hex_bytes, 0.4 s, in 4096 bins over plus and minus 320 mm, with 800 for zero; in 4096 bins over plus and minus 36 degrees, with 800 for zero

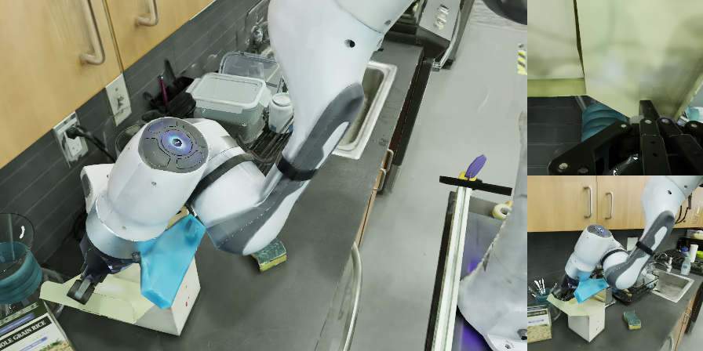R -266 574 360, -51 86 6, -24 -7 -97, 0. Camera 801, 0 69 72, 100 0 0

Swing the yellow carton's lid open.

8018008058028047E7FFF
